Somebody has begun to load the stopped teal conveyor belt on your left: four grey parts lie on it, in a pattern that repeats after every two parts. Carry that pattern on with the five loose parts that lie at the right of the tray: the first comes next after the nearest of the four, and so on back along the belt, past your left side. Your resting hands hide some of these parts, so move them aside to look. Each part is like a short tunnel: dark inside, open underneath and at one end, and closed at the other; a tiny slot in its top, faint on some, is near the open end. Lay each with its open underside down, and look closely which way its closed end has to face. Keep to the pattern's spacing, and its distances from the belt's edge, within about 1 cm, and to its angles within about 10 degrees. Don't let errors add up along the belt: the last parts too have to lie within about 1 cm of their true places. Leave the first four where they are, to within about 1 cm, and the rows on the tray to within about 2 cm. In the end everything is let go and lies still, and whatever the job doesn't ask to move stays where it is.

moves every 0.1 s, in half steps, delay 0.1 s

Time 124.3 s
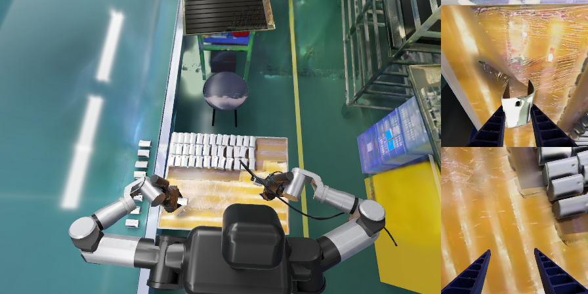C570 R552805312461591512529500596062e630720271 L452810295525597498506500600034e393712253

L480502496
L475500493
L467502492
L469502492
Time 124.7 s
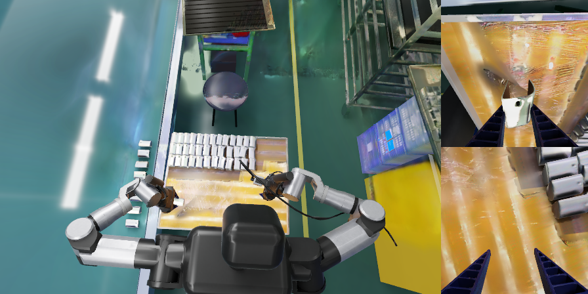C570 R552805312461591512529500596062e630720271 L447810294525597499506500600034e393707252

L469502492
L469502492
L469502492
L469502492
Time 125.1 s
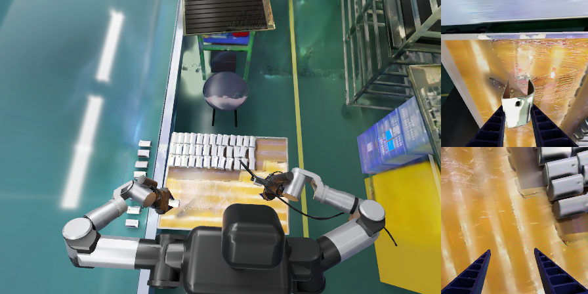C570 R552805312461591512529500596062e630720271 L442810292525597498506500600034e393701251

L479502494
L479502494
L475500491
L470502488
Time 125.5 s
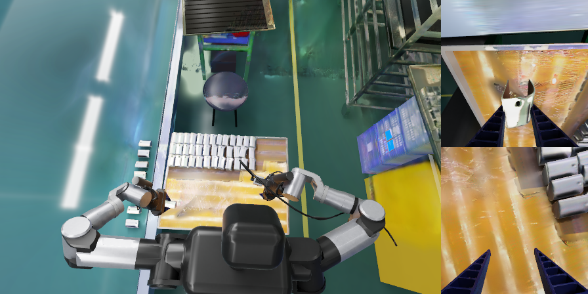C570 R552805312461591512529500596062e630720271 L437810291525597499506500600034e394696251

L470502486
L468502486
L468504486
L468504486
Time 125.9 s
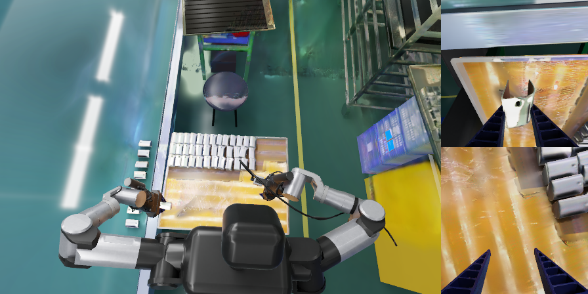C570 R552805312461591512529500596062e630720271 L432810289525597499506500600034e395690252

L468502486
L477502492
L480504488
L476502485
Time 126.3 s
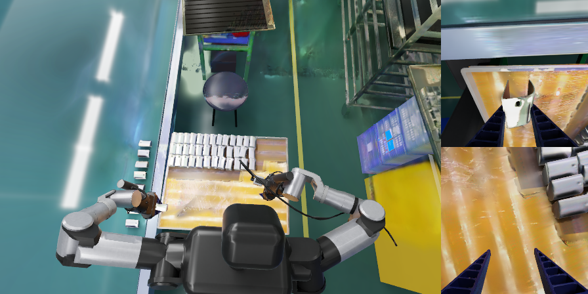C570 R552805312461591512529500596062e630720271 L428810287525597499506500600034e397687253

L469502482
L468502484
L470502486
L470502486
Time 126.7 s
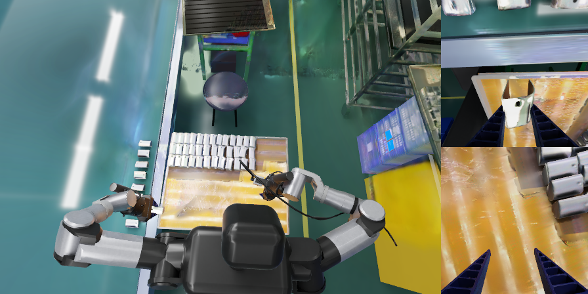C570 R552805312461591512529500596062e630720271 L423810284525597498506500600034e398684254

L470500486
L470500486
L479502492
L479502490
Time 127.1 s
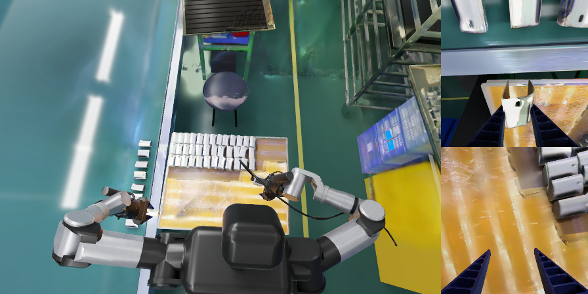C570 R552805312461591512529500596062e630720271 L418810281525597498506500600034e398683253

L478500488
L471500482
L473500483
L471502482
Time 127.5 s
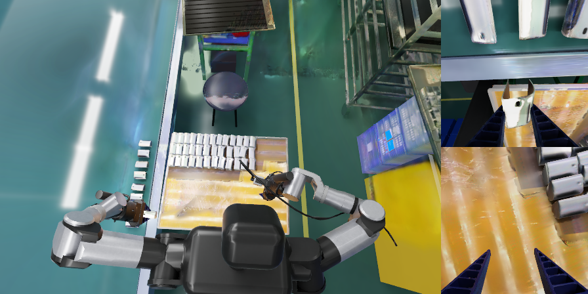C570 R552805312461591512529500596062e630720271 L414810278525597499506500600034e398682253

L473502483
L473500481
L473500481
L480500488
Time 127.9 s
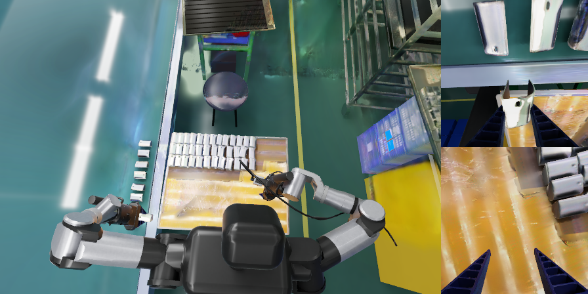C570 R552805312461591512529500596062e630720271 L409810275525597499506500600034e398682252

L482500487
L481500482
L474502477
L473500479
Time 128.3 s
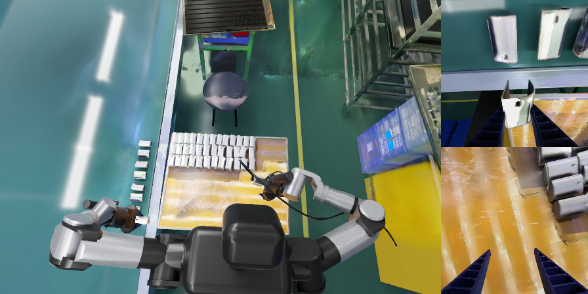C570 R552805312461591512529500596062e630720271 L405810271525597499506500600034e398682251

L475500479
L475502479
L475502479
L475502479
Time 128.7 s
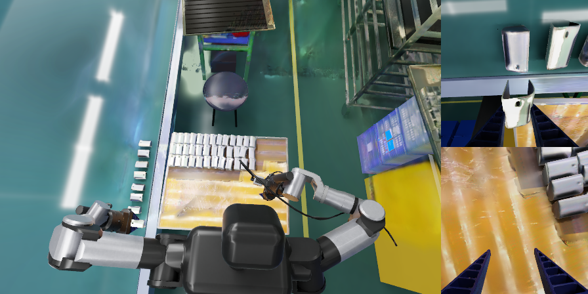C570 R552805312461591512529500596062e630720271 L401810267525597499506500600034e398682251

L486502485
L486504485
L483506481
L480506476
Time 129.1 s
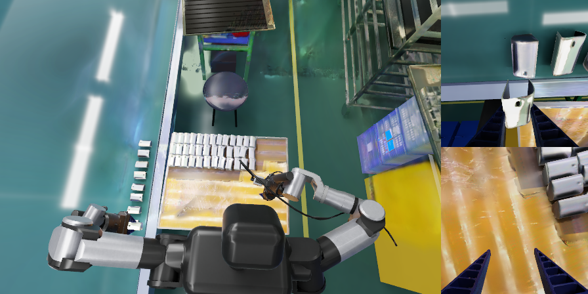C570 R552805312461591512529500596062e630720271 L398811264525597499506500600034e398682250

L480506476
L480508476
L480508476
L480506476
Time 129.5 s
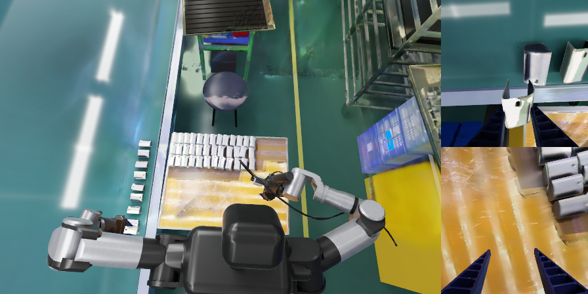C570 R552805312461591512529500596062e630720271 L393812259525597499506500600034e397684249

L478506476
L486506485
L492514488502498500500e494512487
L492522488e492520488
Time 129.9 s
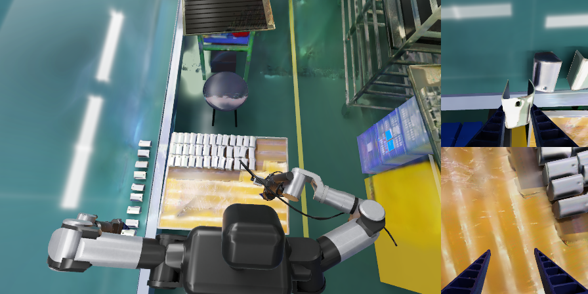C570 R552805312461591512529500596062e630720271 L391813256525597499505499600034e396686248

L490526488
L488526490
L490520490
L493522493
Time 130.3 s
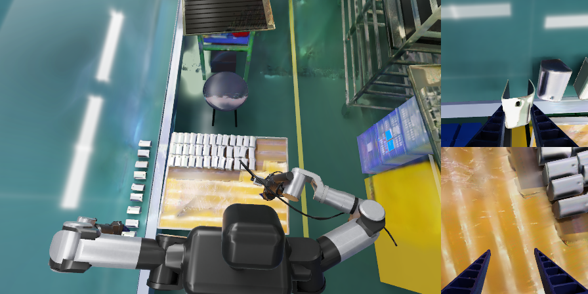C570 R552805312461591512529500596062e630720271 L389818255525597500505499600034e395690247

L495528495
L497530493
L497522493
L497522495
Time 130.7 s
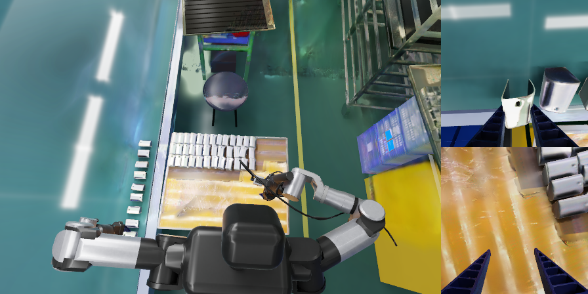C570 R552805312461591512529500596062e630720271 L389822254525597500505499600034e394695248

L497524495
L497516495498500502516
L497508495498500502516
L496492497500502502511
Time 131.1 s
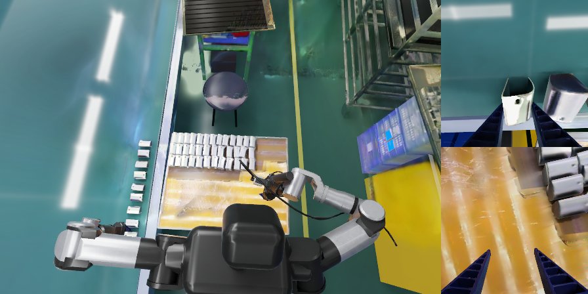C570 R552805312461591512529500596062e630720271 L389826254525597499505499600048e393697248

L498480498
L498476498
L500476498
L500472498
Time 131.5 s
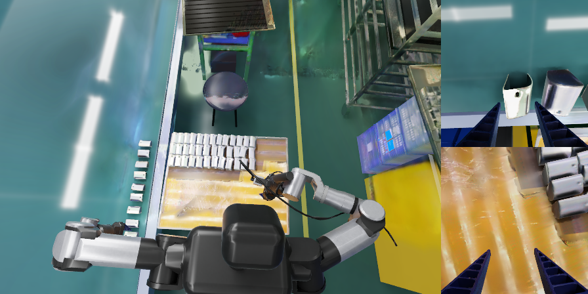C570 R552805312461591512529500596062e630720271 L389822254524597499505500600049e394693248

L500470500
L500472500
L500476498
L500474498
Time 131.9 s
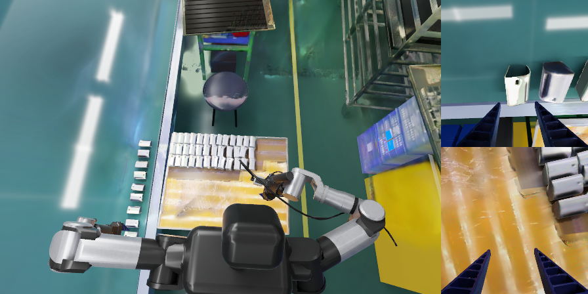C570 R552805312461591512529500596062e630720271 L388816254524597499505500600049e395689247

L502472498
L500472500
L500472500
L500472500
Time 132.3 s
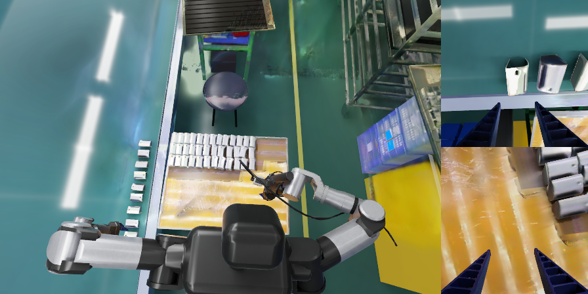C570 R552805312461591512529500596062e630720271 L388810254524597499505500600049e397684247

L502482500
L502492500
hold
hold
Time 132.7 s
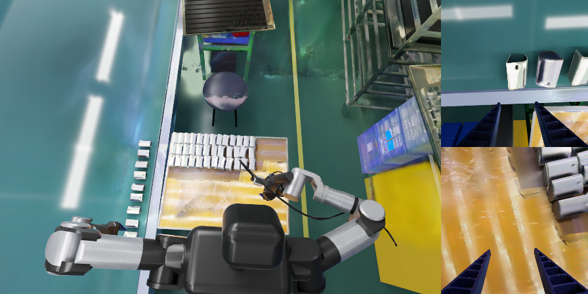C570 R552805312461591512529500596062e630720271 L389808254524597499505500600049e398681247

hold
hold
hold
hold
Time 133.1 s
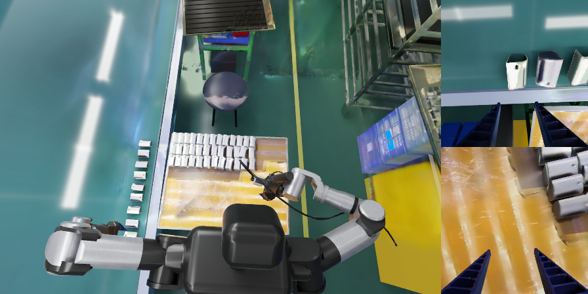C570 R552805312461591512529500596062e630720271 L389808254524597499505500600049e398681247

hold
hold
hold
hold
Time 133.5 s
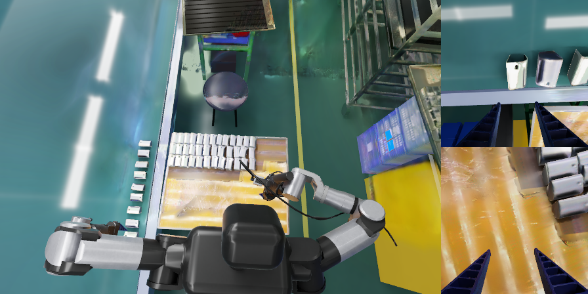C570 R552805312461591512529500596062e630720271 L389808254524597499505500600049e398681247

hold
hold
hold
hold
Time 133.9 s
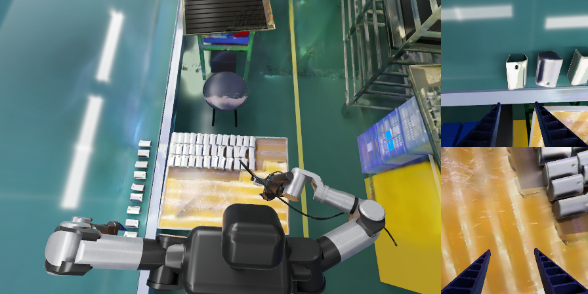C570 R552805312461591512529500596062e630720271 L389808254524597499505500600049e398681247

done
